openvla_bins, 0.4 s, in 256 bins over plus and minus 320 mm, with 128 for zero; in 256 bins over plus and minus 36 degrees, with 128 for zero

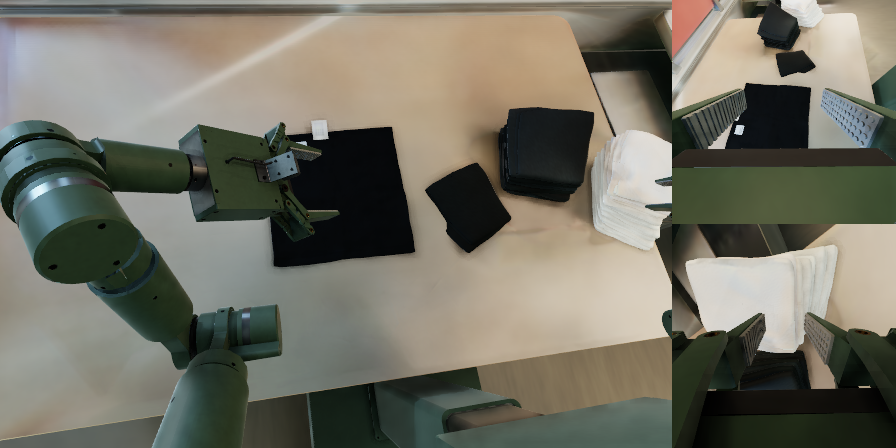R 691 -62 782, 0 1 100, -36 93 0, 48. L -16 -59 548, 59 -3 81, 27 95 -16, 85. Camera 774, 12 -31 -95

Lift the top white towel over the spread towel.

128 128 131 128 128 128 148 128 128 128 128 128 128 255
